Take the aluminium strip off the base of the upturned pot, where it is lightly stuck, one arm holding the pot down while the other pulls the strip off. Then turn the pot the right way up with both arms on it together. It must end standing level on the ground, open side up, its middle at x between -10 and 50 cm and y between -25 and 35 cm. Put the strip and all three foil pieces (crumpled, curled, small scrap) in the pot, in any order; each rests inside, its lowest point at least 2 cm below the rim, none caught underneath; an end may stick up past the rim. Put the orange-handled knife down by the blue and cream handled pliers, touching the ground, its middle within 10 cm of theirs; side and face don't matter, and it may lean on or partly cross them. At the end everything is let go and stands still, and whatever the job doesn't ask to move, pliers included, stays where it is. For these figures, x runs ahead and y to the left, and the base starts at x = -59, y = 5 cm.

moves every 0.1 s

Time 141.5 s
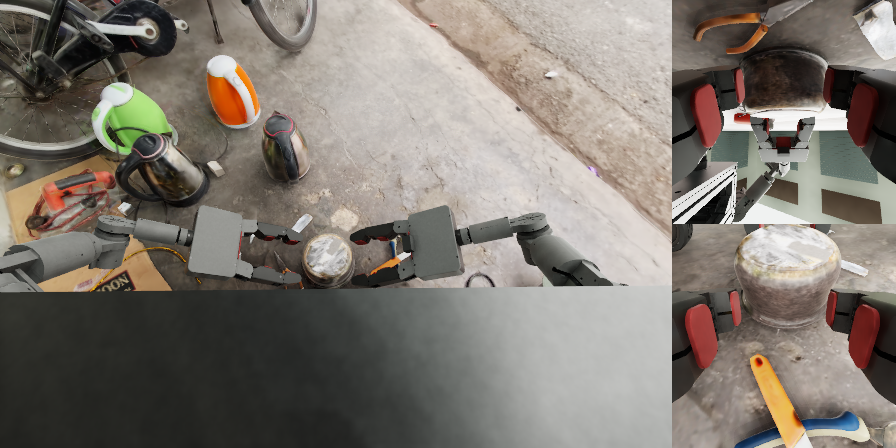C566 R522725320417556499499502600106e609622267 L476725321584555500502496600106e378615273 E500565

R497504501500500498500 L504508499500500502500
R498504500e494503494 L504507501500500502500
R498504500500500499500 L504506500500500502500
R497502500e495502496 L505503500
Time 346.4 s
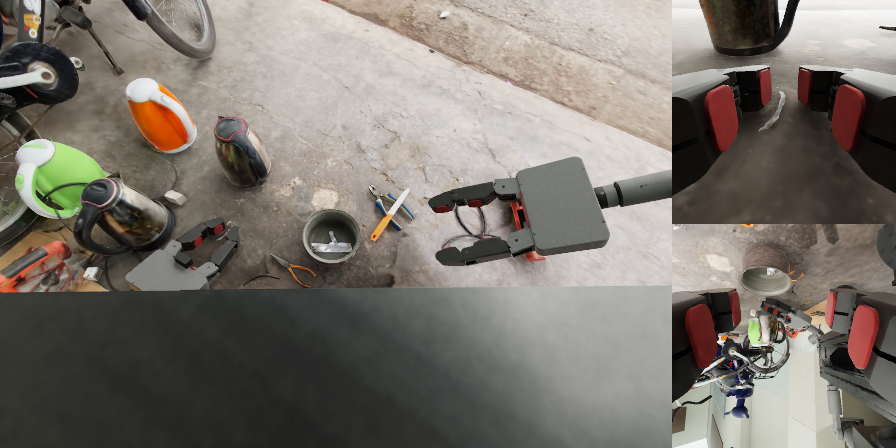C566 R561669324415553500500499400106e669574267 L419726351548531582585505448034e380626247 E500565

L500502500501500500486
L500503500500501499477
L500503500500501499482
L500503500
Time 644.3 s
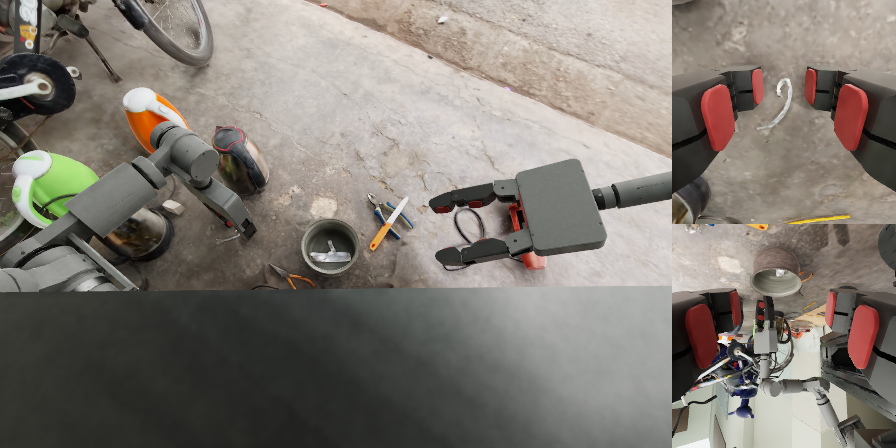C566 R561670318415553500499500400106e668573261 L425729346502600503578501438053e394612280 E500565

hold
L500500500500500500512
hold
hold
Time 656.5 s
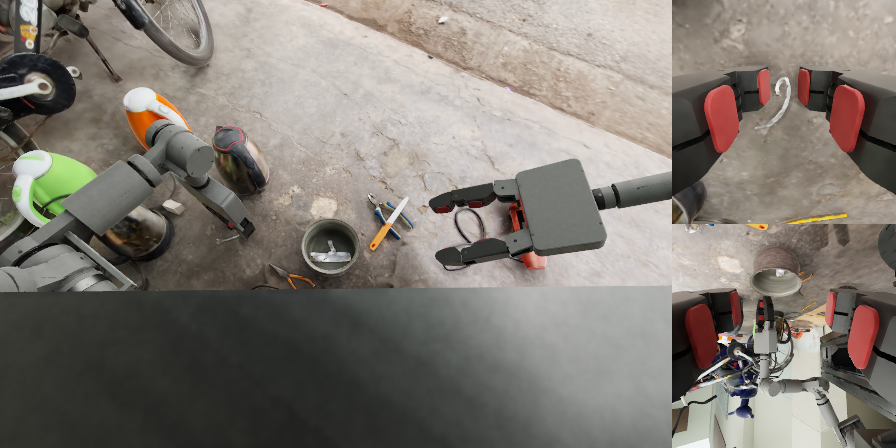C566 R561670318415553500499500400106e668573261 L425729346504600502579498439040e393611281 E500565

L500500500500500500506
L500500500500500500515
hold
L500500500500500500510
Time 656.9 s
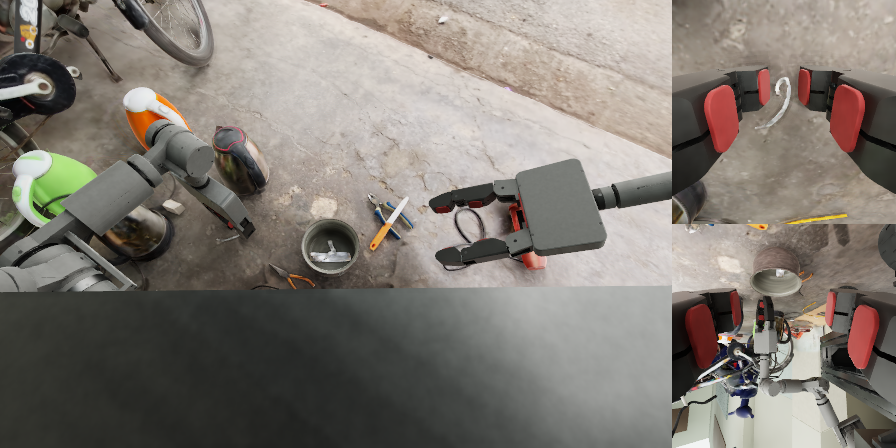C566 R561670318415553500499500400106e668573261 L425729346504600502579498439045e393611281 E500565

L500500500500500500507
hold
L500499500500500500513
hold
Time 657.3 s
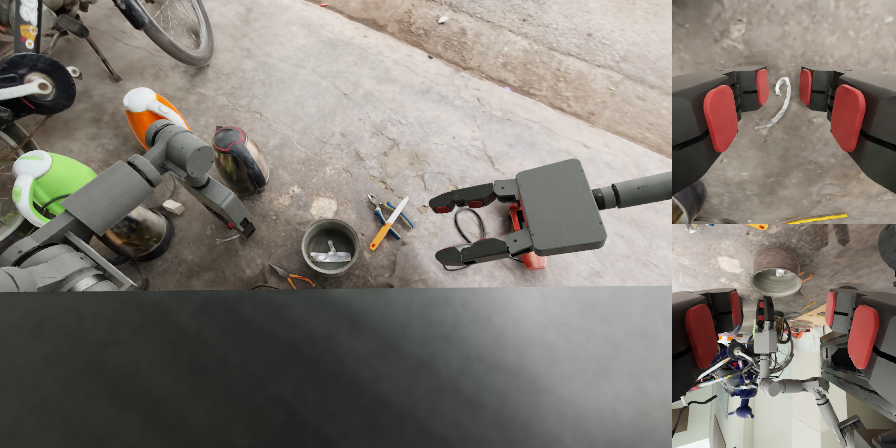C566 R561670318415553500499500400106e668573261 L425729346504600502579498439038e393611281 E500565

hold
L500500500500500500519
hold
L500500500500500500505
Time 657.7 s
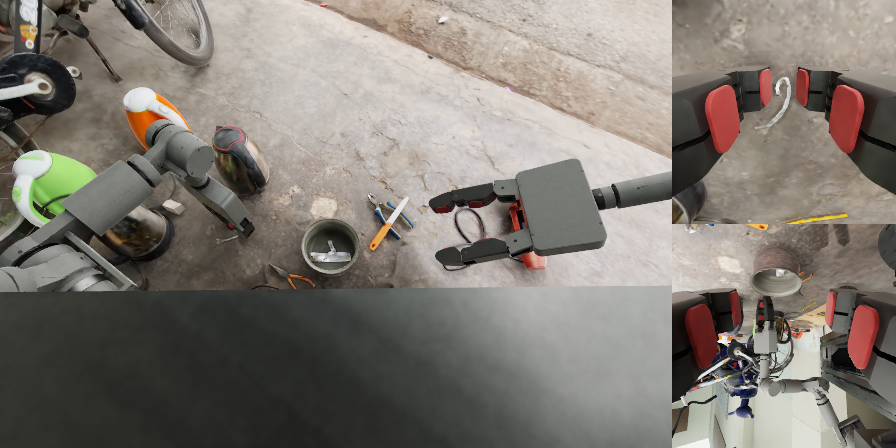C566 R561670318415553500499500400106e668573261 L425729346504600502579498439046e393611281 E500565

L500500500500500500510
hold
L500500500500500500512
hold
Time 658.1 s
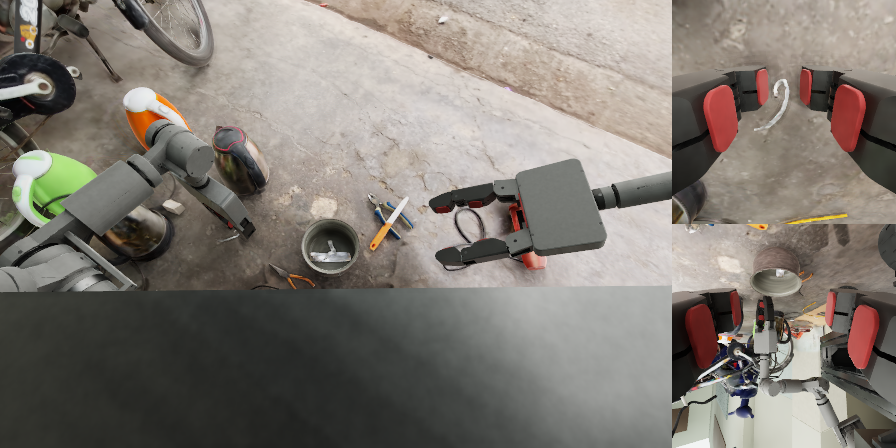C566 R561670318415553500499500400106e668573261 L425729346504600502579498438050e393611281 E500565

hold
L500500500500500500518
hold
L500499500500500500507
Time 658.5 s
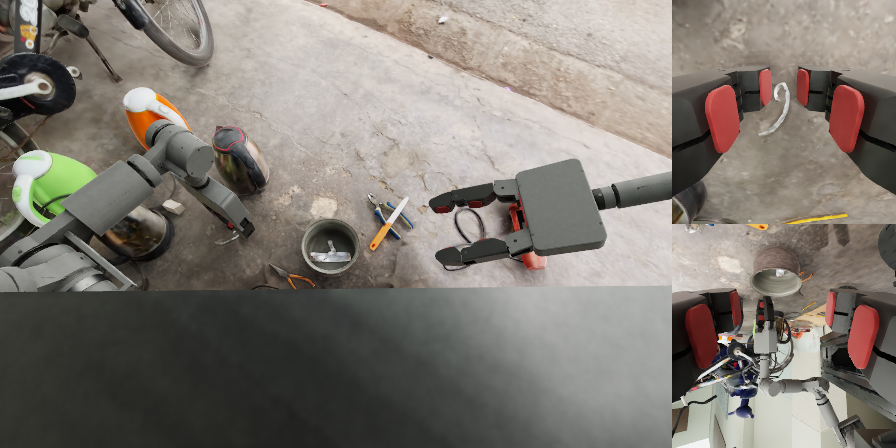C566 R561670318415553500499500400106e668573261 L425729346504600502579498439046e393611281 E500565

L500499500500500500510
hold
L500500500500500500513
hold
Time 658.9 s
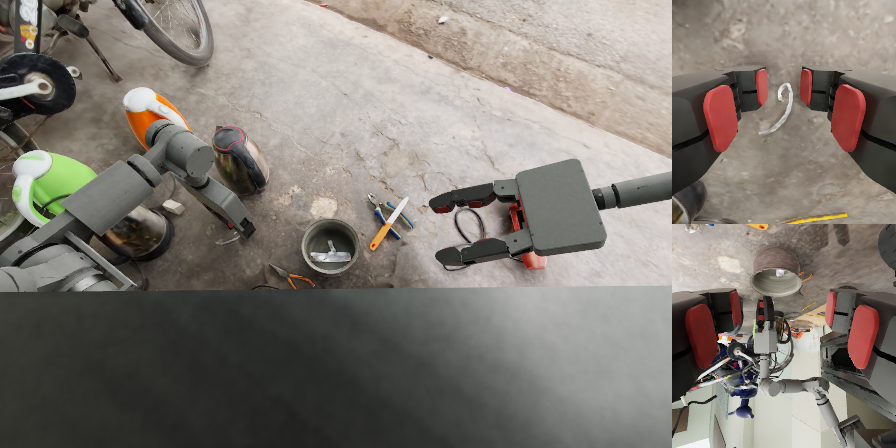C566 R561670318415553500499500400106e668573261 L425729346504600502579498439037e393611281 E500565

hold
L500500500500500500516
hold
L500500500500500500505
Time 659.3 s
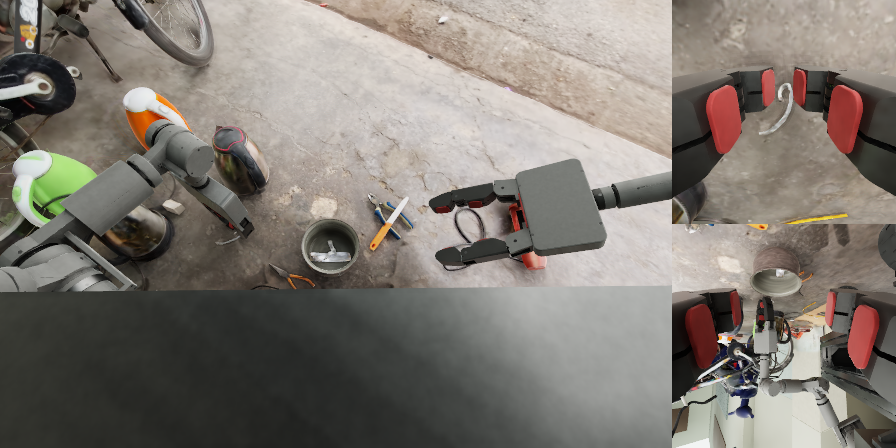C566 R561670318415553500499500400106e668573261 L425729346504600502579498438042e393611281 E500565

L500500500500500500517
hold
L500500500500500500518
hold
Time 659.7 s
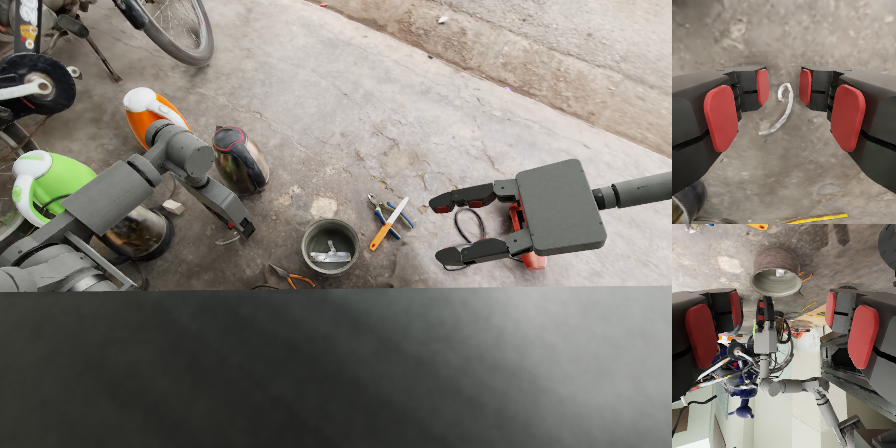C566 R561670318415553500499500400106e668573261 L425729346504600502579498438039e393611281 E500565

hold
L500501500500500500519
L500502500
L499502500500500500511
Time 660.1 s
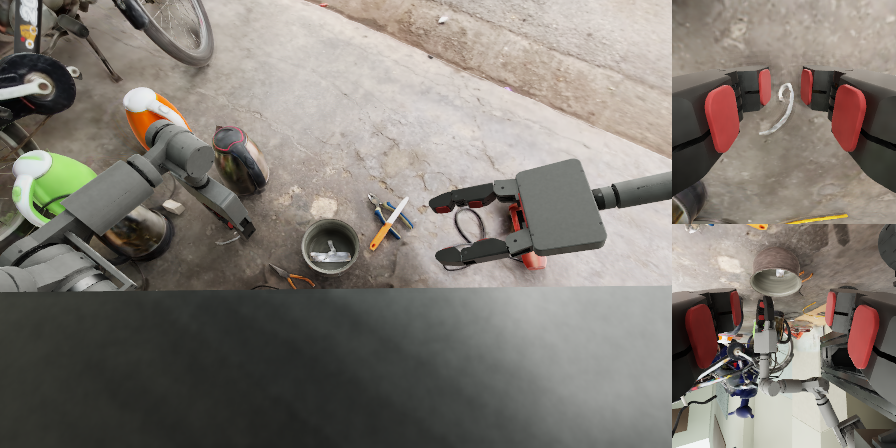C566 R561670318415553500499500400106e668573261 L425730346504600502579498439045e393611281 E500565

hold
hold
hold
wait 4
L500500499499501499495
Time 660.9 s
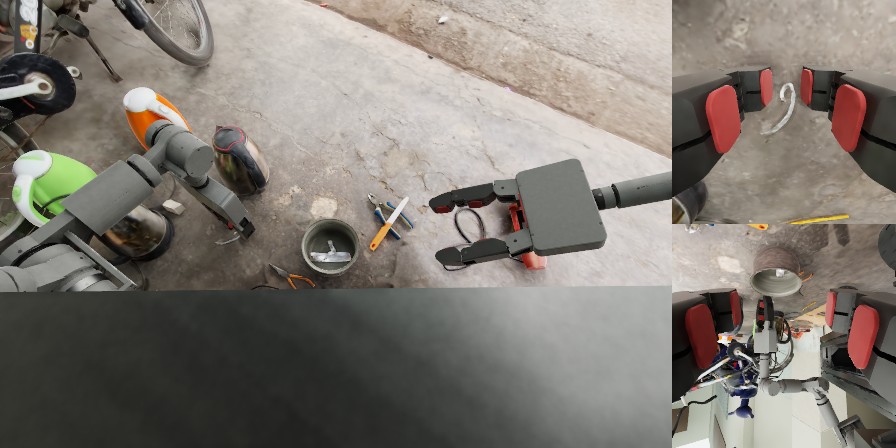C566 R561670318415553500499500400106e668573261 L425730346504600502579498438040e393611281 E500565

L499500497499501499495
L499500497500500499507
L499501497
L498501497
